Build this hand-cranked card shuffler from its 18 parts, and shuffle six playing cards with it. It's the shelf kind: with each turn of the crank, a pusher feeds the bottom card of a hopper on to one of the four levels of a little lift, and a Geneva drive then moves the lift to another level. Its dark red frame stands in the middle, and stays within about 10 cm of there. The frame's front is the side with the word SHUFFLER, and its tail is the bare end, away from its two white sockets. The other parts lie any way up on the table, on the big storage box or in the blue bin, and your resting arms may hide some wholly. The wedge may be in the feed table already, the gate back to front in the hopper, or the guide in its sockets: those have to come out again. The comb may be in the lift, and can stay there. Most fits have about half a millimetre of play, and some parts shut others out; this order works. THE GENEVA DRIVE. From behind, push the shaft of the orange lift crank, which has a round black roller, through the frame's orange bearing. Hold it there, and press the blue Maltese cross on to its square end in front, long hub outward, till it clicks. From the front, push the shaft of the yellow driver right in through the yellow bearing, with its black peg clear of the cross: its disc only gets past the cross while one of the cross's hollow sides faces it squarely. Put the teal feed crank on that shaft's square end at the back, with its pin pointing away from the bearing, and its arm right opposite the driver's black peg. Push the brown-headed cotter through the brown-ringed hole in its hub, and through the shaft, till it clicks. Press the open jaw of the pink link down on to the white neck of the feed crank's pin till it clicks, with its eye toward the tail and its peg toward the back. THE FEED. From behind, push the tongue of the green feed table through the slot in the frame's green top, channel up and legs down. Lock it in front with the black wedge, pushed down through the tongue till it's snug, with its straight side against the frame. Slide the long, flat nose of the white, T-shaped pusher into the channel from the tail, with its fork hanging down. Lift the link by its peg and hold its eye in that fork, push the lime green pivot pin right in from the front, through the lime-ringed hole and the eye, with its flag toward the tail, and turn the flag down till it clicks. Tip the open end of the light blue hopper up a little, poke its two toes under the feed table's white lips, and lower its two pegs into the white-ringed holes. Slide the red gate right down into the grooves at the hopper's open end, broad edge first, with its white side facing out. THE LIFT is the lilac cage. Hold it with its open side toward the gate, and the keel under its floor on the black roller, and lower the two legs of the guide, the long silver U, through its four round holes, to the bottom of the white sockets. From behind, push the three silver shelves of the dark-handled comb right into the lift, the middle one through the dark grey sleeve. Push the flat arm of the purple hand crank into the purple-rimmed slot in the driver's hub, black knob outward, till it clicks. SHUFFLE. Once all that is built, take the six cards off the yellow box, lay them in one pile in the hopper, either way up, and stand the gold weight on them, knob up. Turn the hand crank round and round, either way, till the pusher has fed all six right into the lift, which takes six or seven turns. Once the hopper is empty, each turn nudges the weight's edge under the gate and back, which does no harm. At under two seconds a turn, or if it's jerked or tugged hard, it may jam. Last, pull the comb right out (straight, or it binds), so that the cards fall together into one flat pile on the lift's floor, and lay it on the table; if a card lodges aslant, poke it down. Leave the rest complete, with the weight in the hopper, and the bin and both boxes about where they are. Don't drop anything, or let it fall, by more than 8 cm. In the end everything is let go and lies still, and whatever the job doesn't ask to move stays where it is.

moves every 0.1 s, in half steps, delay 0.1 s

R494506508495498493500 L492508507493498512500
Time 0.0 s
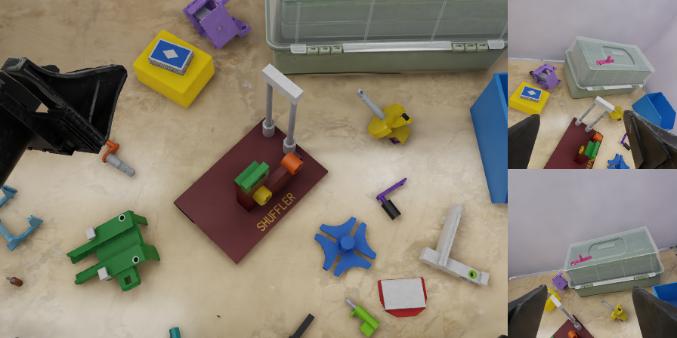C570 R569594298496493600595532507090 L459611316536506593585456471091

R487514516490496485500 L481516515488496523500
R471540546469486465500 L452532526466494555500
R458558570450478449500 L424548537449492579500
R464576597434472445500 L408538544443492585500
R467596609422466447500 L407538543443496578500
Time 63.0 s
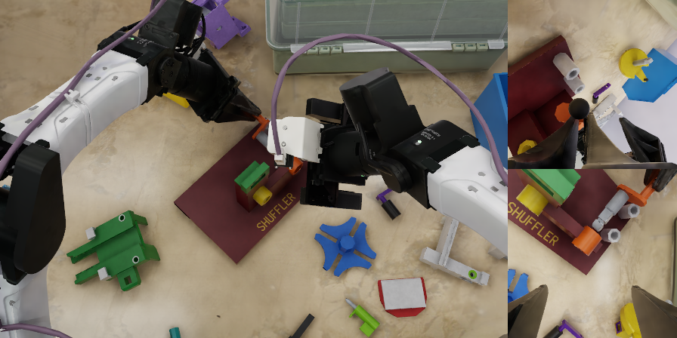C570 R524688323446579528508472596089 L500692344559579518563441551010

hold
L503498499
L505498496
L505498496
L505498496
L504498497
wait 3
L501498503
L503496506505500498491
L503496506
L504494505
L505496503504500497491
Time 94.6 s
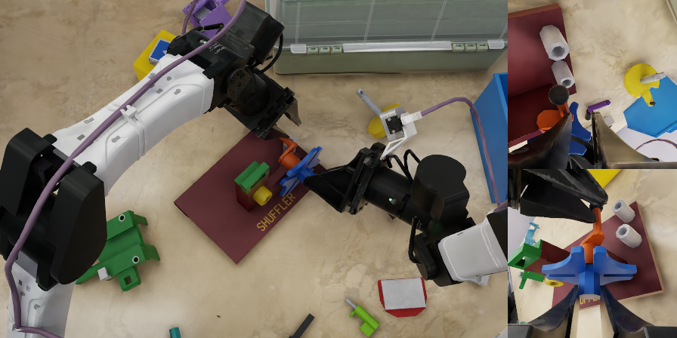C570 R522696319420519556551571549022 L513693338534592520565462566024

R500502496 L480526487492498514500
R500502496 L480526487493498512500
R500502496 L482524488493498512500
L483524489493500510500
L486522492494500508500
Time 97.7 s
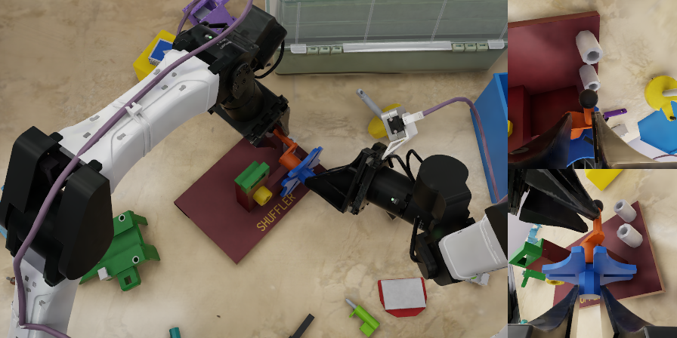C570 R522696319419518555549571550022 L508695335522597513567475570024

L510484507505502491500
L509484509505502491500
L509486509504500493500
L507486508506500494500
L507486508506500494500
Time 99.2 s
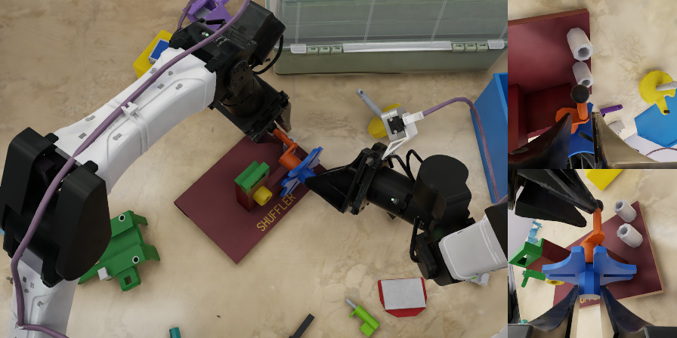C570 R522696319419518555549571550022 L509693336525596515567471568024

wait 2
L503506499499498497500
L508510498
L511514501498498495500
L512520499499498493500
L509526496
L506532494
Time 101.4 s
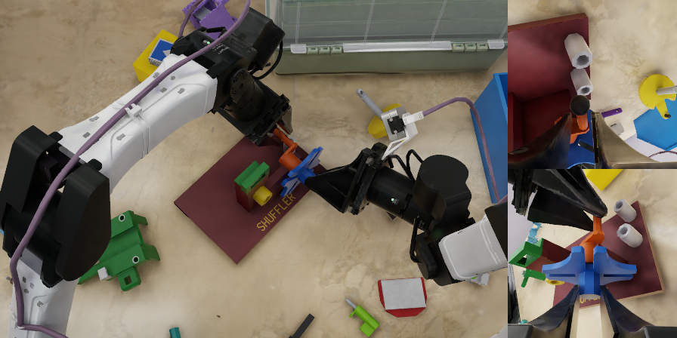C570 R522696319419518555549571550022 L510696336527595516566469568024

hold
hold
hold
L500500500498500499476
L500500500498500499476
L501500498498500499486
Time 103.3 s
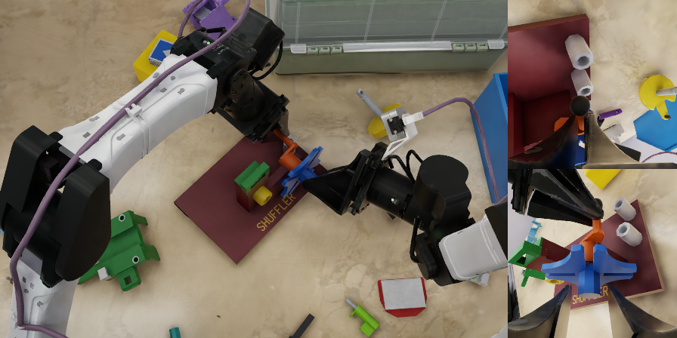C570 R522697319419518555549571550040 L510696336527595517566469568010

R513494489503498499500
R529488479
R553484481507504495500
R570476492514510491500
R593480529530514473500
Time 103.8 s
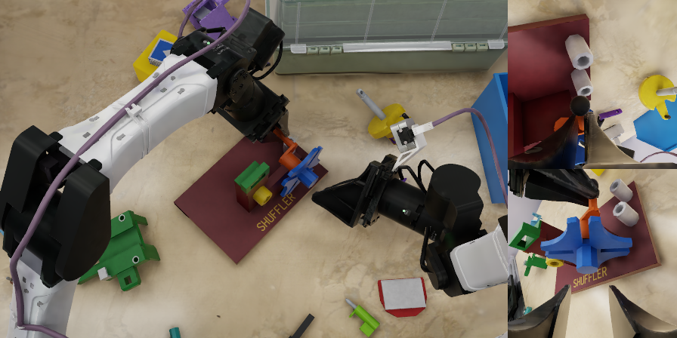C570 R527698314419521554550573547041 L510696336527595517566469568010

R612492557544516456500
R628506584556514433500
R636512597566510419500
R625512601562506418518
R617516599557504419518
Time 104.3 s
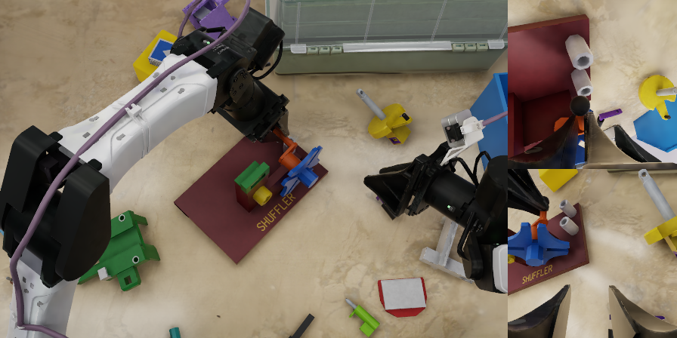C570 R550698323432527568572545553044 L509696336527595517566470569010

R587522587539502435513
R569524582530504448500
R547512573522504462500
R536500564520506475500
R526490553517506482500
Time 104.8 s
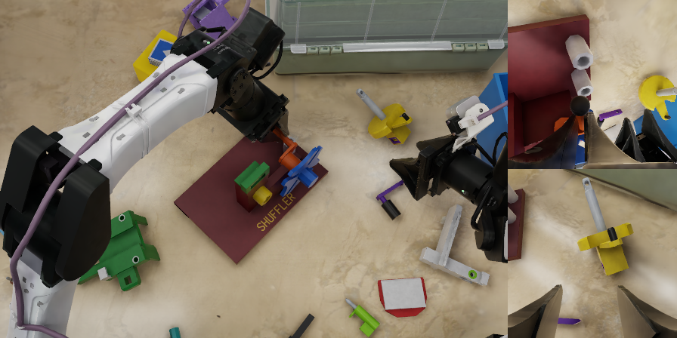C570 R562703334441534573580513559059 L509696336526595517566470569010

R522486544515506485500
R521480541516506488500
R520480540515506490500
R518480539514506491500
R518480539514506491500
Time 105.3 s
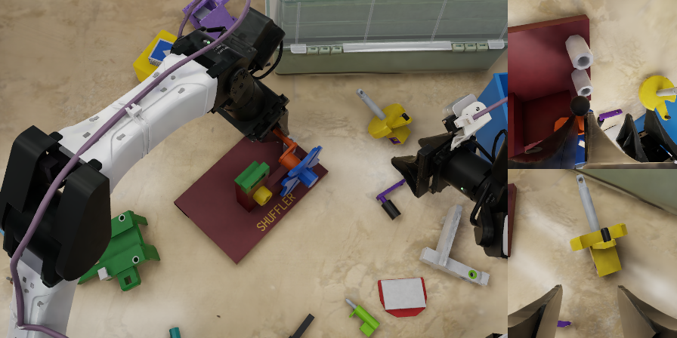C570 R563704335442535573580509559059 L509696336526595517566470569010

R516482534513506493500
R512488520509504496500
R506492510505502498500
R504496505
R501496503
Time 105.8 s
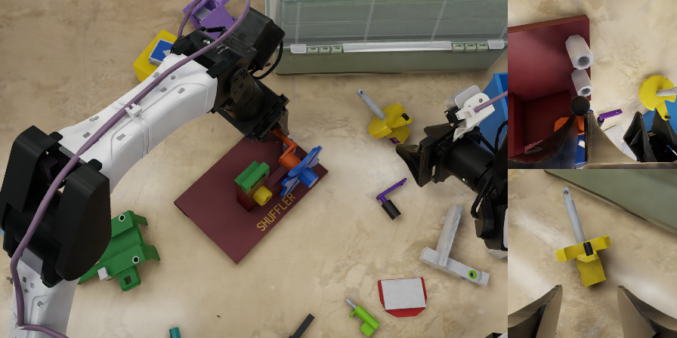C570 R565702339445533576582503558059 L509696336526595517566470569010

hold
hold
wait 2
R491506504
R481510510496502503500
R477516517
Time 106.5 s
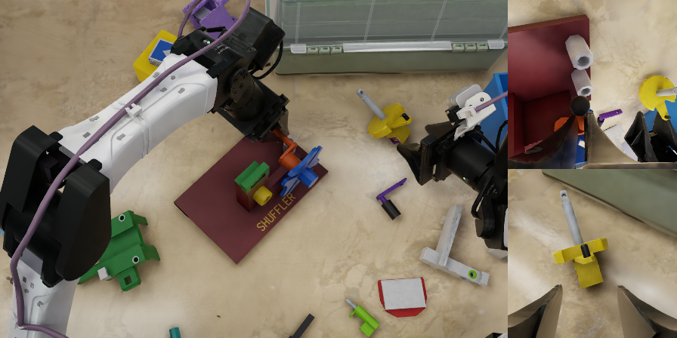C570 R565702340445533577582503557059 L509696336526595517566470569010

R476518519
R475516516
R479512514
R480508512
R481502510
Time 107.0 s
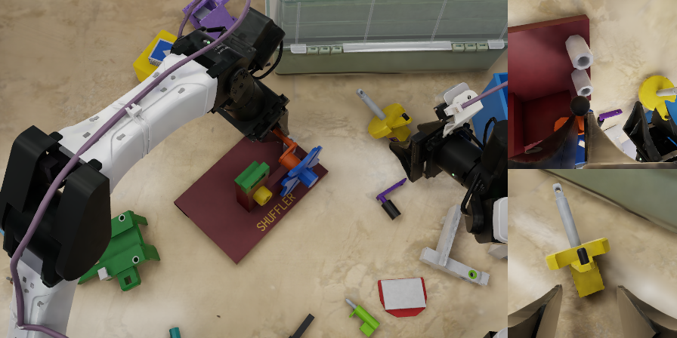C570 R563707343446534577582503557059 L509696336526595517566470569010

R485504510
R489506508
R489508508499500502500
R489506503
R489502503
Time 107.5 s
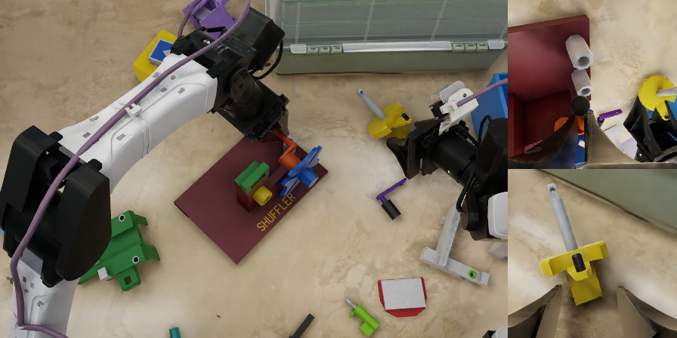C570 R563708345446534577583502556059 L509696336526595517566470569010

R488498501
R488498501
R488500498
R488500498
R488500498
R492500498
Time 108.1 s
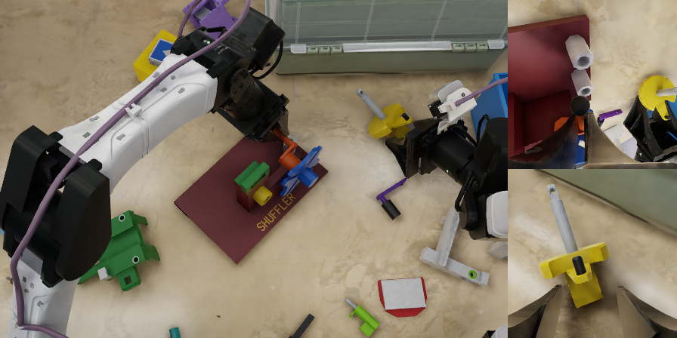C570 R562708345446534577583502556059 L509696336526595517566470569010

hold
hold
hold
R500500500500500500460
R500500500500498500460
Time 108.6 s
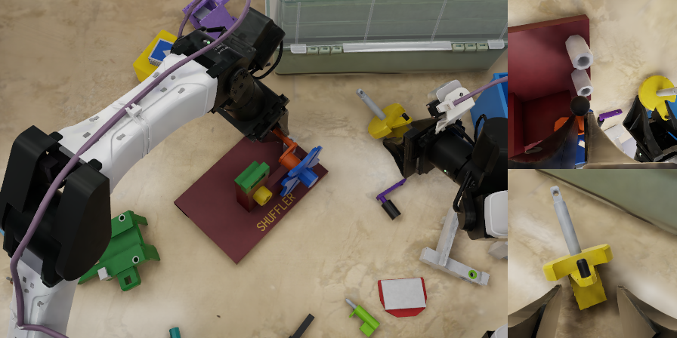C570 R562708345446534577583503556053 L509696336526595517566470569010

R500500500500498500460
R500500500500498500472
R500500500500498500472
R500500500500498500472
R498478499
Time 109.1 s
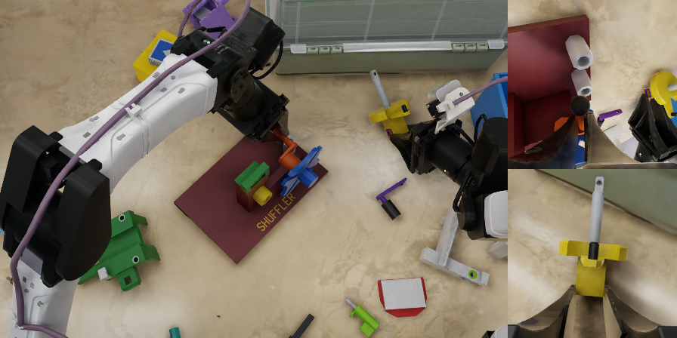C570 R562708345446534577583503556029 L509696336526595517566470569010

R498454499
R498456499
R500460500
R499472502
R498486499
R500484500
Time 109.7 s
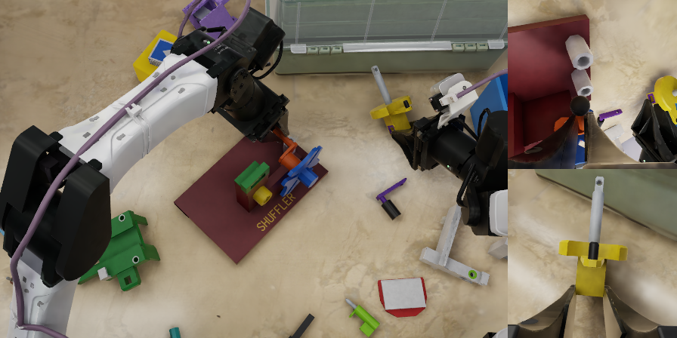C570 R562705345446535577583504556029 L509696336526595517566470569010

R499480502
R501480503507500499490
R500480504507500499490
R501488503
R499494502
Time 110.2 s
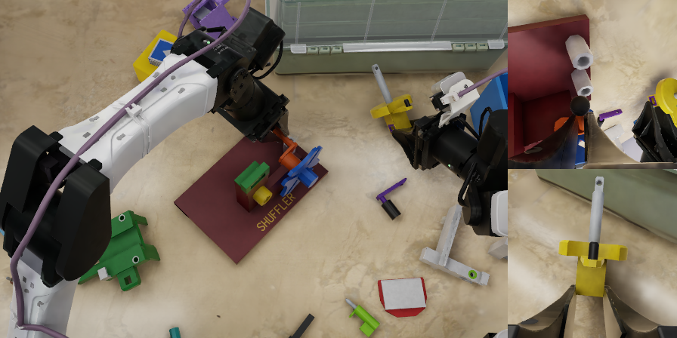C570 R561703345446534577583504556029 L509696336526595517566470569010

R500498500
hold
R498500492495498502490
R493502483489498503490
R481492463477494506490
R472488442463492505490
R453452432463488505490
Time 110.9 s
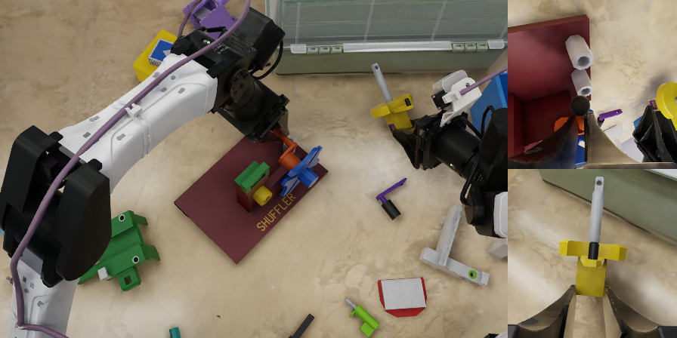C570 R561701343445536576582506557029 L509696336526595517566470569010

R433420430467486503490
R422400425476484498490
R423398418480486496490
R435416404481492492490
R445430396481494490490
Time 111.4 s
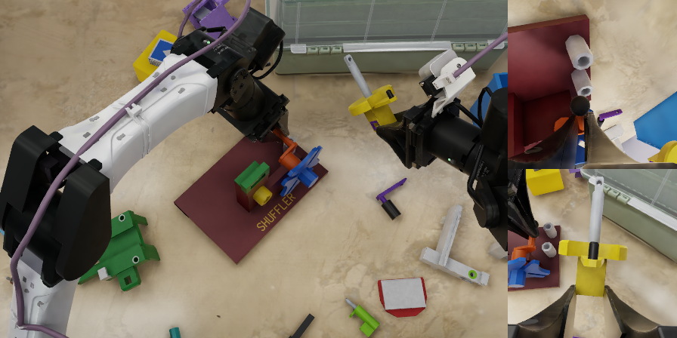C570 R547675332436536568574506567029 L509696336526595517566470569010

R458442383484496487490
R467446376487498486490
R480456367491500486490
R492466362494500486490
R505494371494502486490
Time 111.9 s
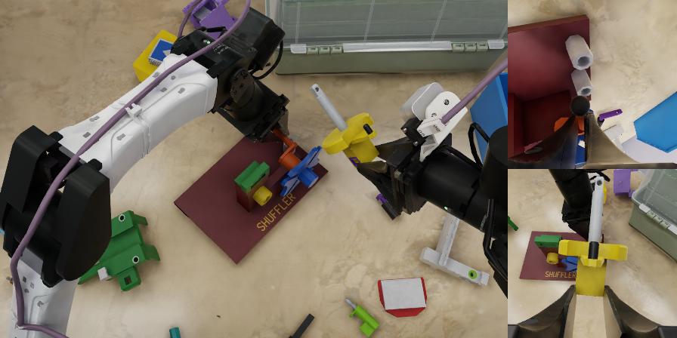C570 R535656308429534562566499575029 L509696336526595517566470569010

R515518383492504485490
R514564410484506480490
R510604430475506475490
R496660469462510464490
R485698494455512453490
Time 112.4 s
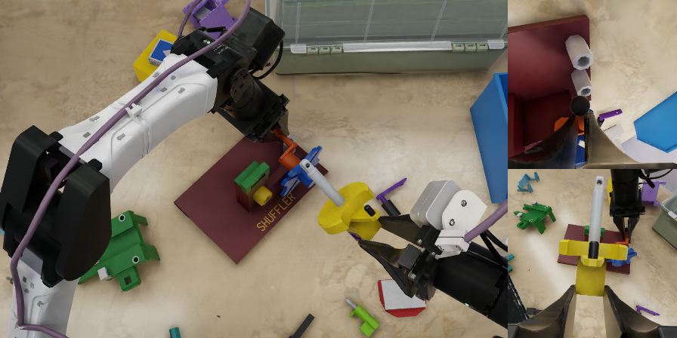C570 R532653285424532556557495582029 L509696336526595517566470569010

R483704516454516450490
R482694525456516451490
R489656526465516463490
R493620521476514473490
R490576524488512484490
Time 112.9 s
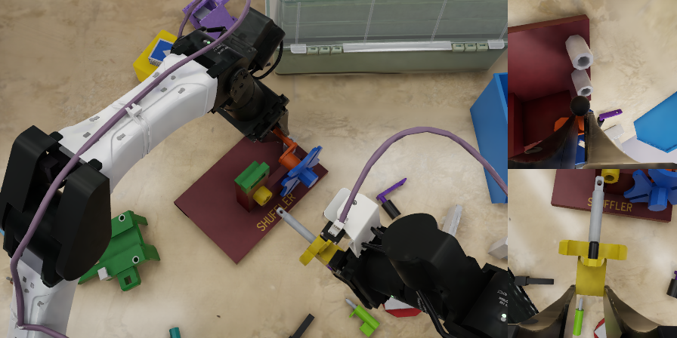C570 R529688284441569542559502581029 L509696336526595517566470569010

R486540531497510494490
R485524533498508495490
R487520529498508495490
R490512527498508495490
R491504525502508496490
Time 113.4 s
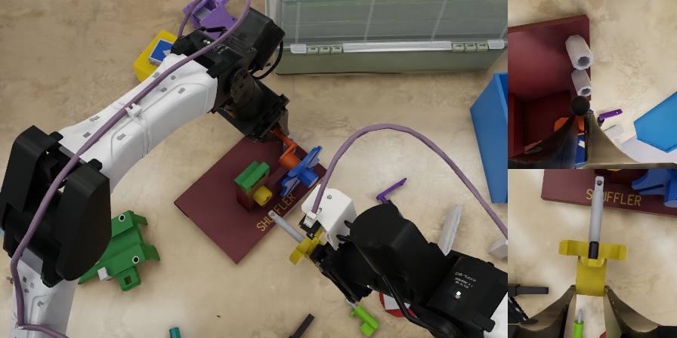C570 R526695287445573539560503580029 L509696336526595517566470569010

R494498524504508497490
R498498521504508497490
R500502518502508496490
R500504516500508496490
R500504516500508496490
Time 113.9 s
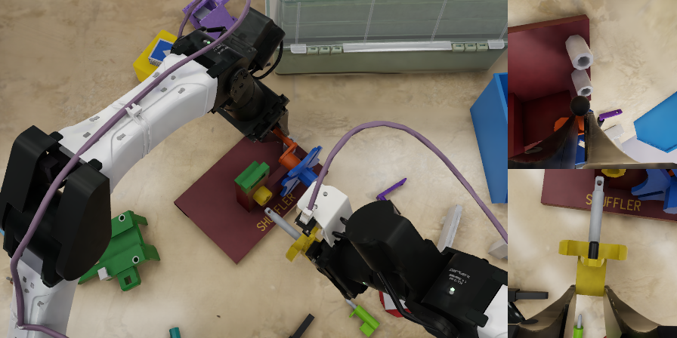C570 R525695288444573540560502580029 L509696336526595517566470569010

R502502513500506496490
R504500509
R503500506
R503502504
hold
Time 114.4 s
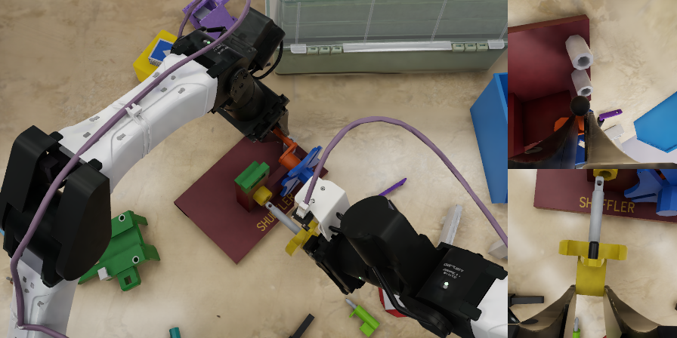C570 R525695290446574541562501578029 L509696336526595517566470569010

hold
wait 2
R501500503499502502490
R500500504
R500500504
hold
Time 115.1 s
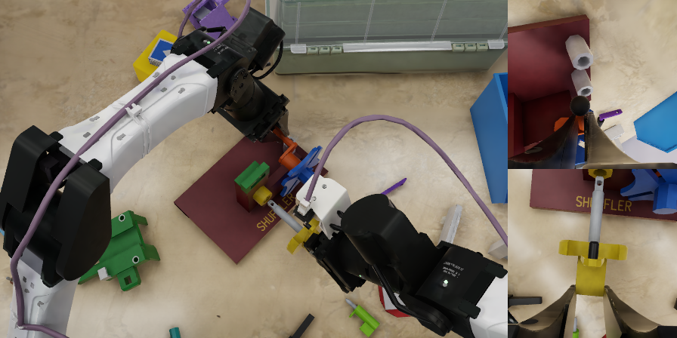C570 R525695290447574542563501577029 L509696336526595517566470569010

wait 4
R496498498
R495498497
R495498497
R497500496
hold
hold
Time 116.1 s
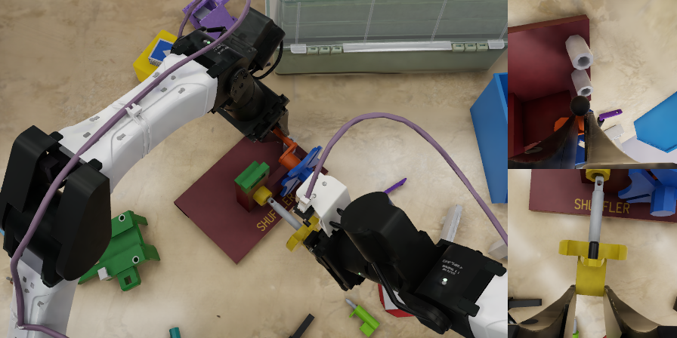C570 R525695291447574542564501577029 L509696336526595517566470569010

hold
R501504498500498500490
R501508498499496497490
R498508499
R496508498501494498490
R496506500501494498490
R494502503
R493504505
R489504508
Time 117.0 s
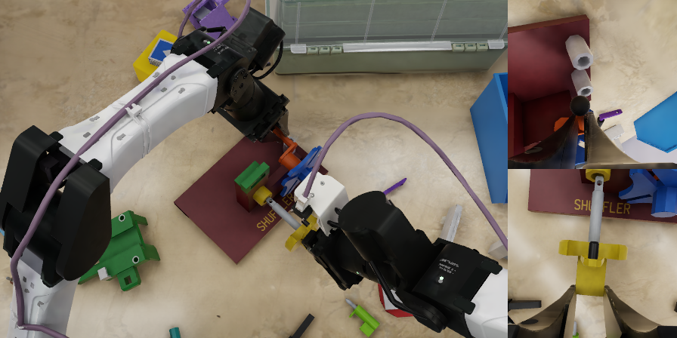C570 R525696291447574542564502577029 L509696336526595517566470569010

R486502513
R500500500500500500490
R500500500500500500490
R498496499
R500496500
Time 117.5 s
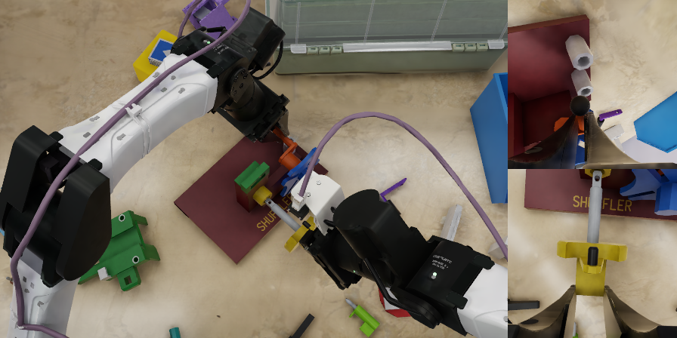C570 R525697291449576541564501577029 L509696336526595517566470569010

R504496497
R506496492500500500490
R508488489499500497490
R511480483498500495490
R508482489
R504488493
R502496496
R501500498
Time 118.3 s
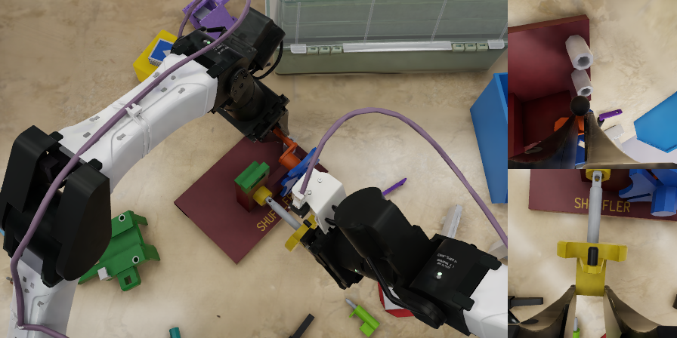C570 R525695291449576541564502577029 L509696336526595517566470569010

hold
hold
hold
hold
hold
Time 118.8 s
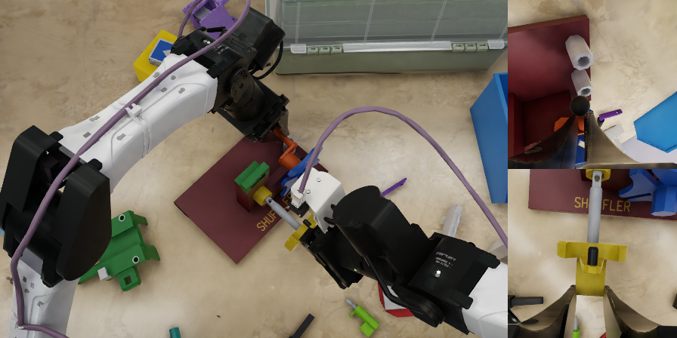C570 R525695291450576540564502577029 L509696336526595517566470569010

hold
hold
hold
hold
hold
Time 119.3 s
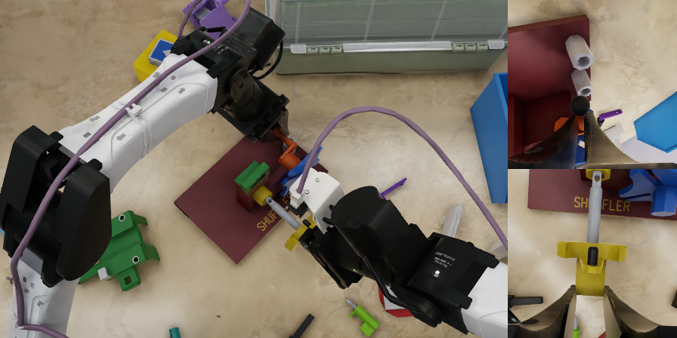C570 R525695291451577541564501577029 L509696336526595517566470569010

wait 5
R502502496498502499490
R502504496
R502504496
R503504499
R503504499
R503504499
R503504499
R503504499
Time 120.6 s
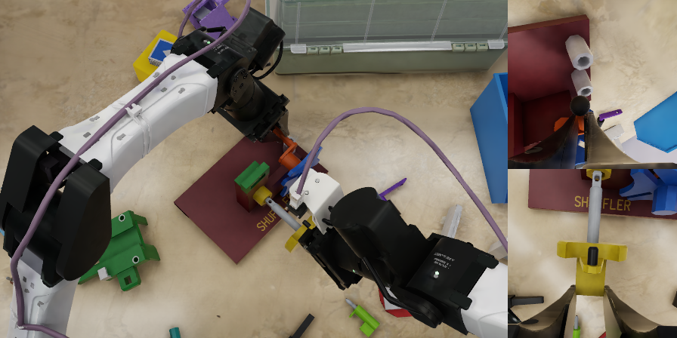C570 R525695291451577541565501576029 L509696336526595517566470569010

R503504499
R503504499
R503504499
R503504499
R503504499
R503504499
hold
R501504498
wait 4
R499498502
R495494504504500502490
R493494505
R492492507
R488494510
R485494510
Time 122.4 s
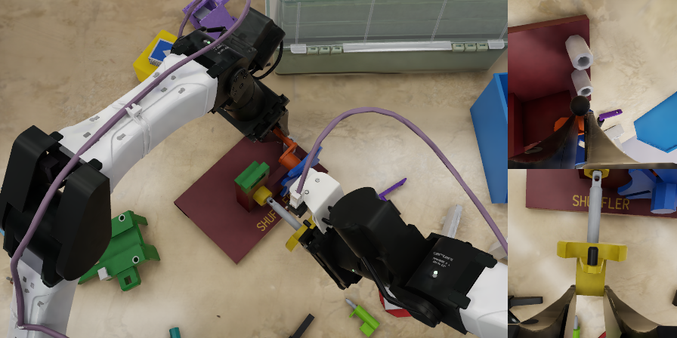C570 R525695291452578541565501576029 L509696336526595517566470569010

R484492512
R481488515504500505490
R476484519506500506490
R473482524506500506490
R471478525507500508490
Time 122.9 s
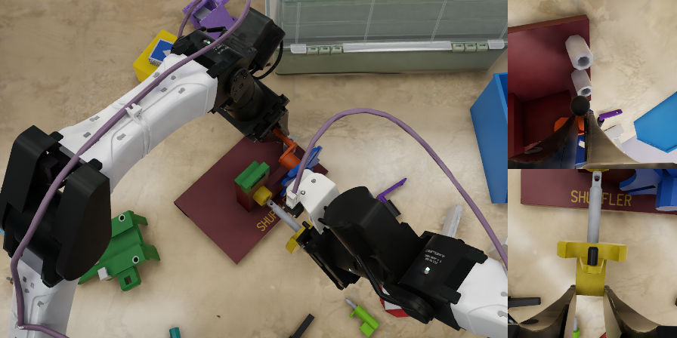C570 R525698291454580539565500576029 L509696336526595517566470569010

R466470530509500509490
R465468531508500511490
R465466531510500512490
R464466533510500512490
R464466533510500512490
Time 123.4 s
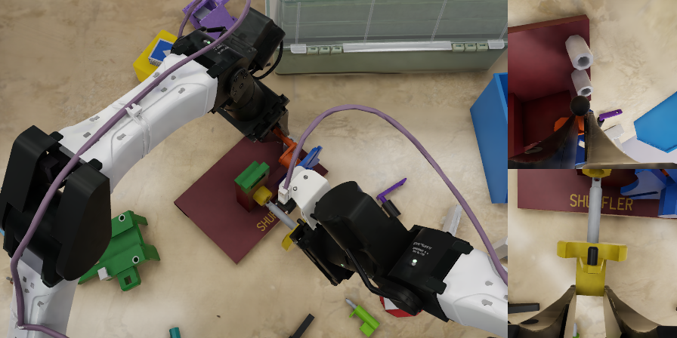C570 R523699292455581539565500576029 L509696336526595517566470569010

R464466533510500512490
R460462537511500513490
R500500500500500500490
R500500500
hold
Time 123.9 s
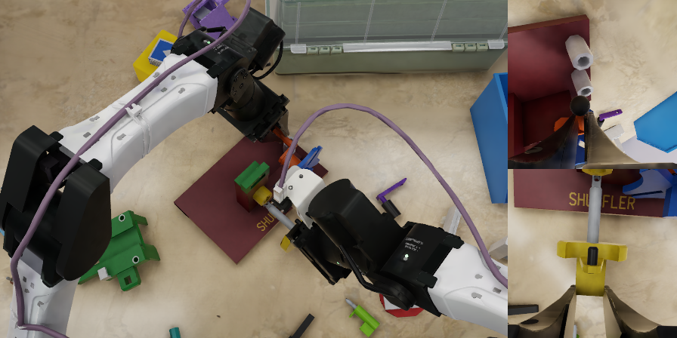C570 R523700293457582537565500576029 L509696336526595517566470569010

hold
R504498497
R508498493
R511498488502500501490
R508492493
R505492496
R503496495
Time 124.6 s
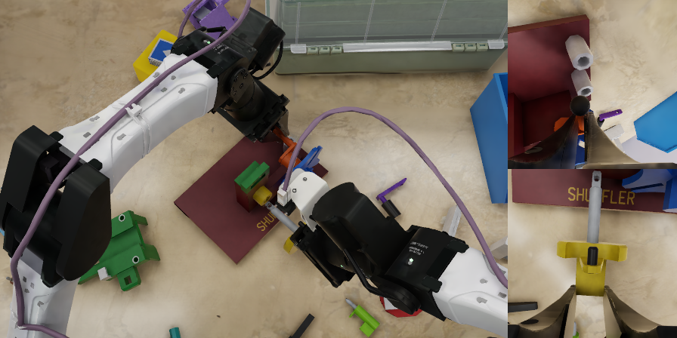C570 R524701292457582537566500575029 L509696336526595517566470569010

R503498495
R503498495
R503498495
R503498495
R502498496
R502500496
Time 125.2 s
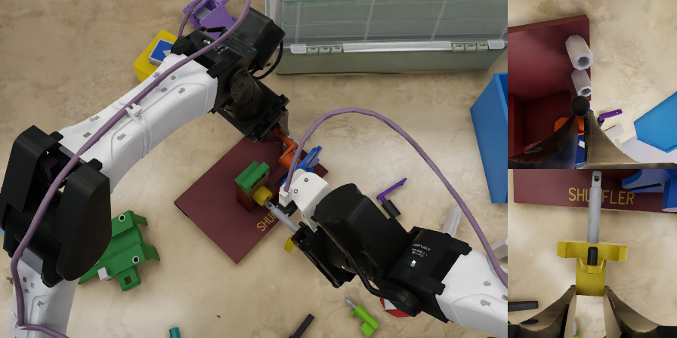C570 R524700292456582538566500576029 L509696336526595517566470569010

R502502496
R502502496
hold
hold
hold
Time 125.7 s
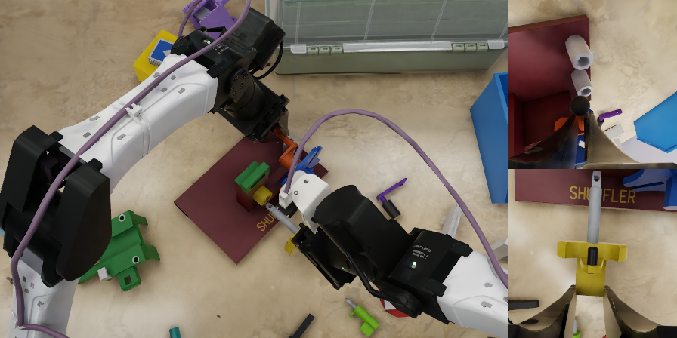C570 R525700291457582538565500576029 L509696336526595517566470569010

hold
R500498500503500504490
R501496498507500508490
R502490496510500512490
R498482499510500515490
R491470504509500514490
R489466508506500510490
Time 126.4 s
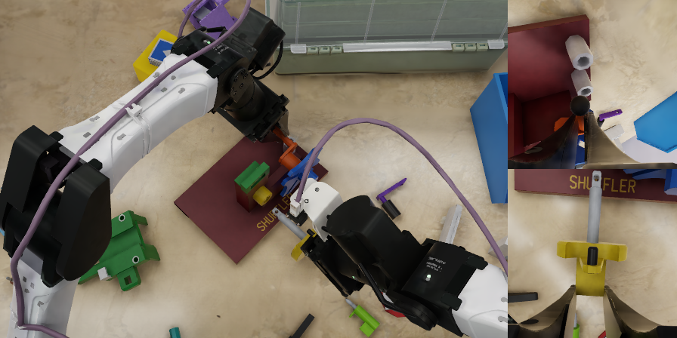C570 R527700289455580539566500576029 L509696336526595517566470569010

R486468509503498506490
R485468510
R482470513
R477466517503498506490
R477470517505498507490
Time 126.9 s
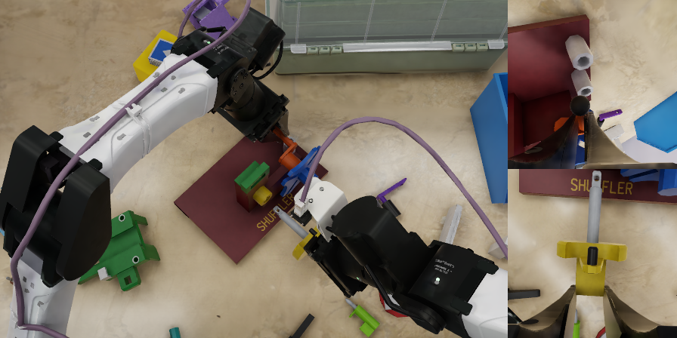C570 R527698289454579540566500575029 L509696336526595517566470569010

R481476515503498506490
R482476513503498506490
R482476513503498506490
R483476516504500505490
R484478514504500505490
R488486510
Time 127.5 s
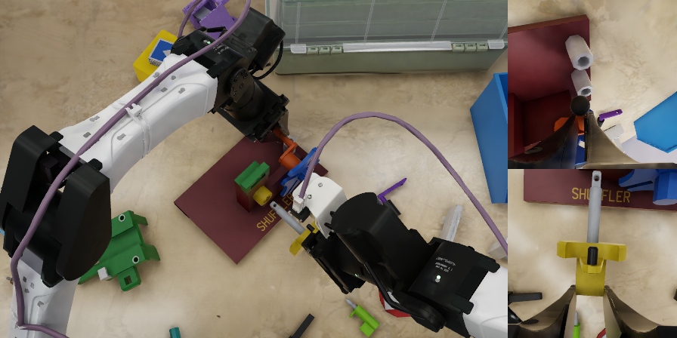C570 R526695290452578541566500575029 L509696336526595517566470569010

R495498504
R500504500
hold
hold
hold
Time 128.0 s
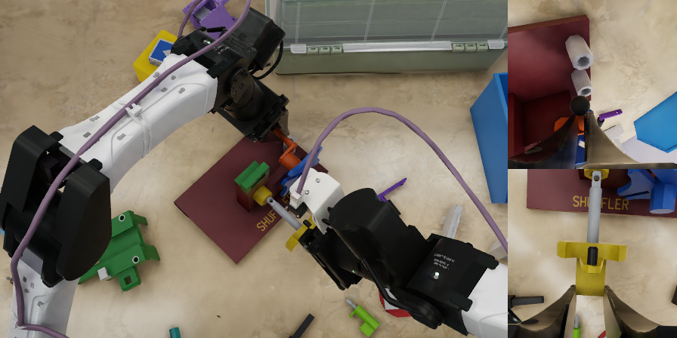C570 R525694291452577542566500575029 L509696336526595517566470569010

R495498504501500503490
R492496507503500504490
R491496509
R490496510
R488496510
R487494511
R491496509501500503490
R494498506499498502490
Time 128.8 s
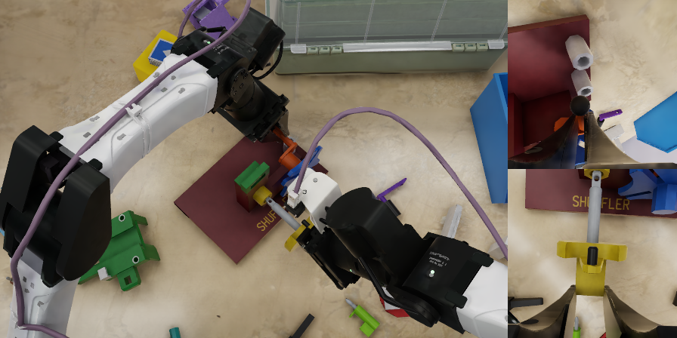C570 R524695291452578541566500575028 L509696336526595517566470569010

R495496504
R495496504
R496496503
R496494503
R496494503
R496494503
R496494503
R496494503
R496496503
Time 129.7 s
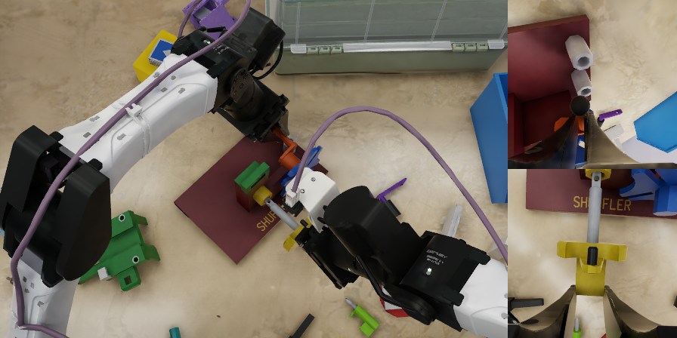C570 R524695291452578540565501576028 L509696336526595517566470569010

R496496503
R495496502
R495496502
R495496502
R496496503
R496496503
R496496503
R495496502
